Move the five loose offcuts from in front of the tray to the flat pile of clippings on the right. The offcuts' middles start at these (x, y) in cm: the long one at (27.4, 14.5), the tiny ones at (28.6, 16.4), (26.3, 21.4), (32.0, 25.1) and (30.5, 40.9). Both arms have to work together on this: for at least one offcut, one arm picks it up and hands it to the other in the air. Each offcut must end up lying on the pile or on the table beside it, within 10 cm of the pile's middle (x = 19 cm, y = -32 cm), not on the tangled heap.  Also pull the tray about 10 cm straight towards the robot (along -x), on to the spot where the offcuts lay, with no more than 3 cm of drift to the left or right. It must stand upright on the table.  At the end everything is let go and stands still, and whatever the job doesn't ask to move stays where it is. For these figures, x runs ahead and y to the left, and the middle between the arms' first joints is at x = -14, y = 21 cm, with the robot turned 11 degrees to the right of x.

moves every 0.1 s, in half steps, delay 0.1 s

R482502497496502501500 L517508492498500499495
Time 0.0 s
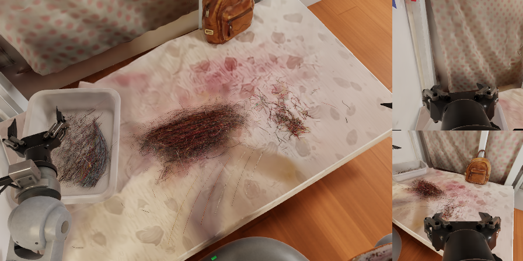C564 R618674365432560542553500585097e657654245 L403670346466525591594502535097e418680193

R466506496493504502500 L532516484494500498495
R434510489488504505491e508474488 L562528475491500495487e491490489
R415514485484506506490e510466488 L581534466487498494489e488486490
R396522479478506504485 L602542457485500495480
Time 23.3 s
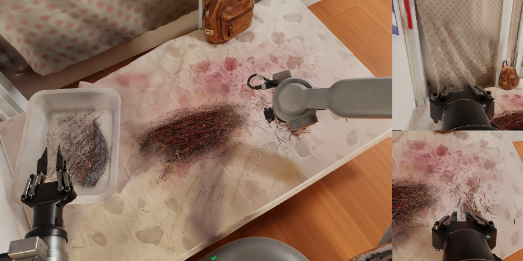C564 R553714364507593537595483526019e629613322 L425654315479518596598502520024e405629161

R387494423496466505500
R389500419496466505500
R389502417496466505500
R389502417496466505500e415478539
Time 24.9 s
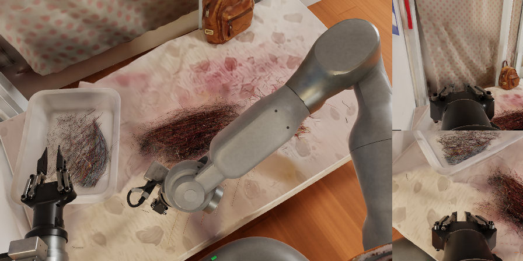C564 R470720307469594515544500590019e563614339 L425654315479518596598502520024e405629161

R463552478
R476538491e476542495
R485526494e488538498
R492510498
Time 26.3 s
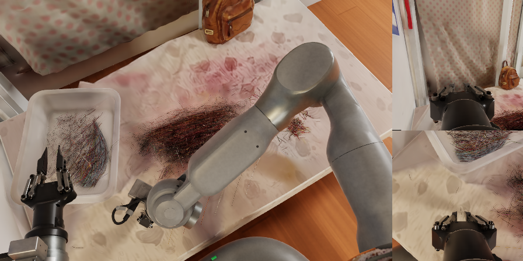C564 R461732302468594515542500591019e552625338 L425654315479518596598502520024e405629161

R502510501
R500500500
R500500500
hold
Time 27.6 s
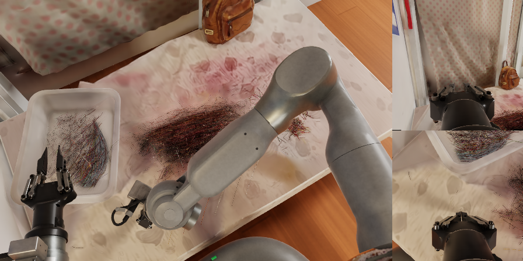C564 R461733301468594515543500591001e552627338 L425654315479518596598502520024e405629161

R506466502
R507454504
R505470506
R501488502e510504503
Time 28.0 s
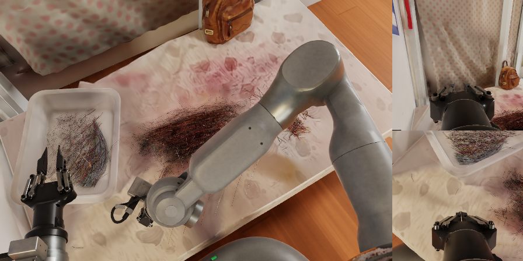C564 R462727302468594515543500590001e554624338 L425654315479518596598502520024e405629161

Re506510502
hold
hold
hold
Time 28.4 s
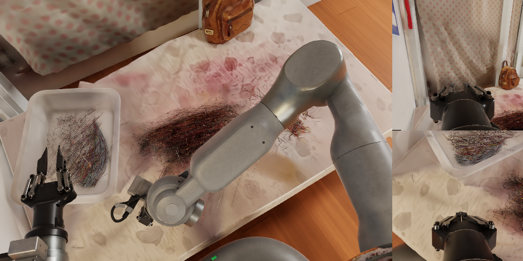C564 R462726302468594514543501590001e556624339 L425654315479518596598502520024e405629161

hold
R512486503
R523474507
R547454516
R566444524500504500499
R587450543502514499499
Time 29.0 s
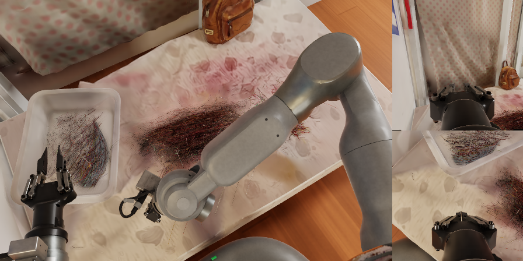C564 R471718305468594515543500590001e566620340 L425654315479518596598502520024e405629161

R603462554503518497499
R612480565503524497499
R612494571504530495499
R614504572504532495499
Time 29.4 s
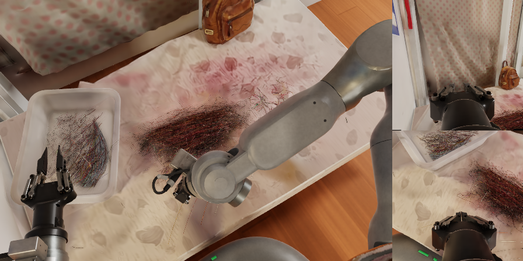C564 R492713317474594523557496582001e586615339 L425654315479518596598502520024e405629161

R612504571504530495499
R614504572504530495499
R612502573506532495499e598486466
R612502571506532495499e593488461
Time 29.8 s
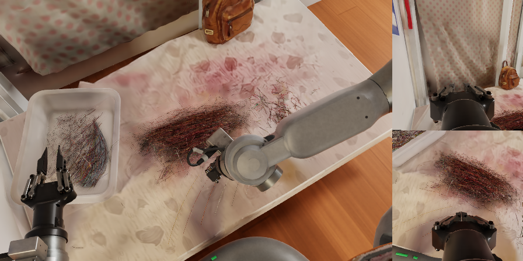C564 R514714331483594530573492568001e607614334 L425654315479518596598502520024e405629161

R614504572504530493499
R614504572504530495499
R613504575504532495499
R616504574504534495499
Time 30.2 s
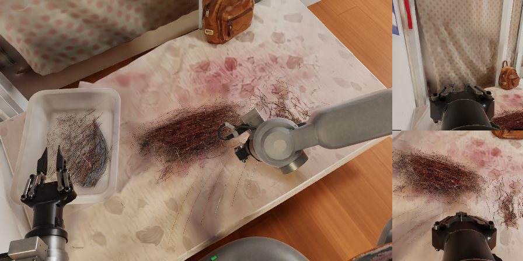C564 R537714346494593536585486551001e625614325 L425654315479518596598502520024e405629161

R614502573506532495499
R614512572506530495499
R612522571504530495499e552510453
R594540557501522496499e535508467
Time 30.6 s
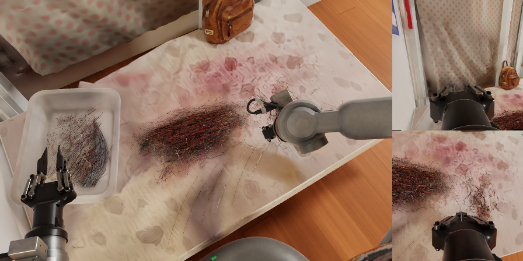C564 R559716360505592539593482532001e637617316 L425654315479518596598502520024e405629161

R578554548501514498499
R558558528499508498499
R542554519
R524540511
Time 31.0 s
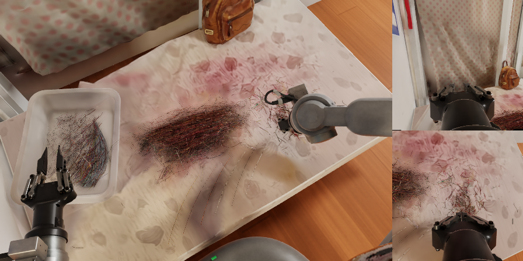C564 R570725367508591540594480527001e641619312 L425654315479518596598502520024e405629161

R517526507
R507512504
R503506503
hold
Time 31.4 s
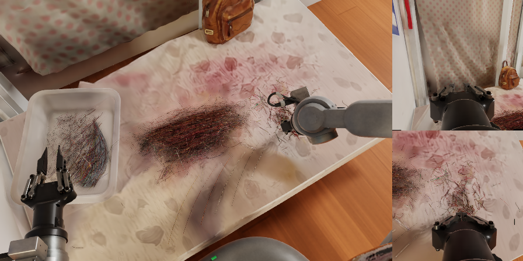C564 R572729368508592539594480526001e641619312 L425654315479518596598502520024e405629161

hold
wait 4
R500500500502500501519
R500500500502500501519
R499498496499500502515
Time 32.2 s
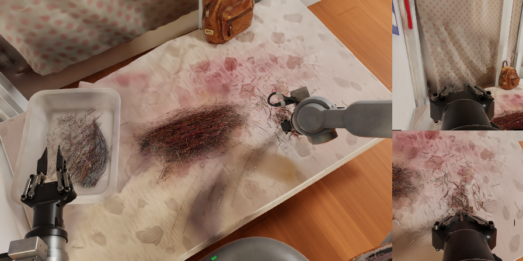C564 R572730368508591540594480526015e641619312 L425654315479518596598502520024e405629161

R501492498499500502505
R495472496
R487454494
R465432485
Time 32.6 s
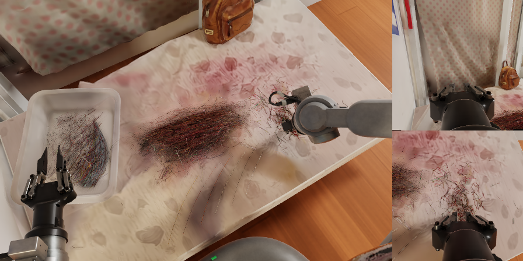C564 R572725367508592539595481526019e641619312 L425654315479518596598502520024e405629161

R449420476499496502500
R413436464499488504500
R391460453501486504500
R379482443499484504500
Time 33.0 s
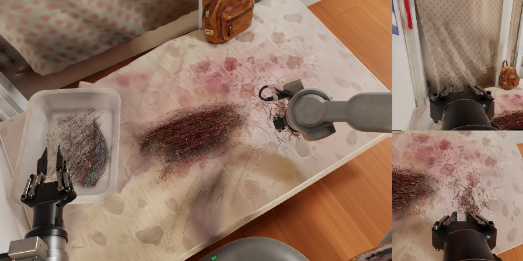C564 R557714360505592538594483530019e635615316 L425654315479518596598502520024e405629161

R375494442498482506500
R377498443498482506500e394462569
R376500440498482506500e385464564
R380500441499482502500
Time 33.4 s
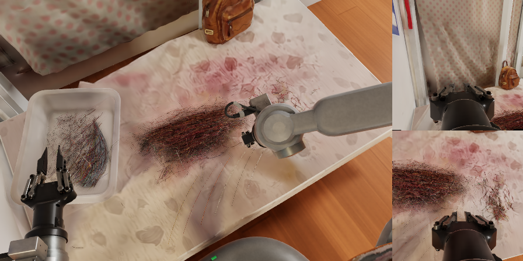C564 R536713350497593536592488538019e620610328 L425654315479518596598502520024e405629161

R378502439497482503500
R375498442498482506500
R375498444498482506500
R375500442498482506500
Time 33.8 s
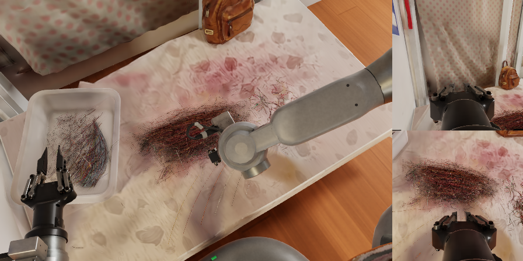C564 R509714336490594533586491550019e593608337 L425654315479518596598502520024e405629161

R375500442498484506500
R376500440496484505500
R374498440498484506500e393530504
R376500440498484508500e399538497
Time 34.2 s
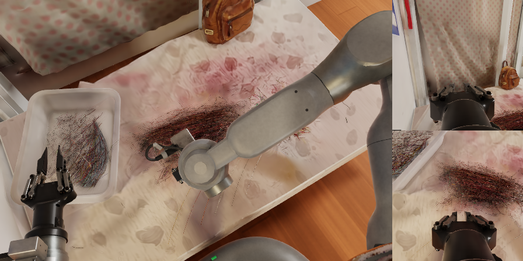C564 R488715326484594530581495558019e573610340 L425654315479518596598502520024e405629161

R375500438496484507500
R377506443498486506500
R377518443498486506500
R398540451499490504500e419574478
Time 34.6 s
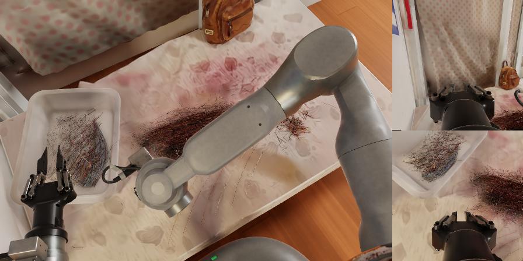C564 R464716314478594526575500566019e553617337 L425654315479518596598502520024e405629161

R417552465499494502500e436586477
R445556473
R458546486
R475534493
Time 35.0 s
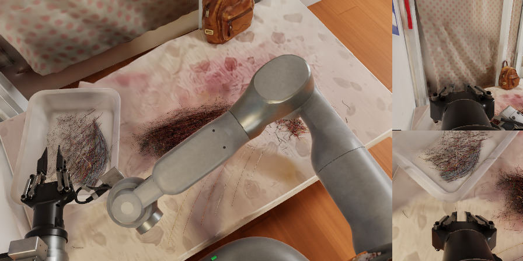C564 R448727307475594524572501569019e540629333 L425654315479518596598502520024e405629161

R485524495
R491510502e499518498
R498504501e504516499
hold
